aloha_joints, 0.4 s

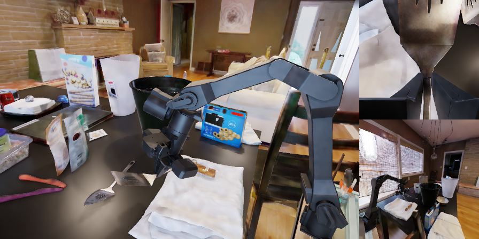R joints 19 107 80 -45 -11 -57, 386 164 111, 24 28 -93, 95 -25 17, 7. Camera 79 498 476, 54 -74 -41, -80 -60 4
[0.325, 1.863, 1.404, -0.786, -0.195, -0.988, 0.08]

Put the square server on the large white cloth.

[0.322, 1.704, 1.244, -0.700, -0.172, -0.840, 0.00]
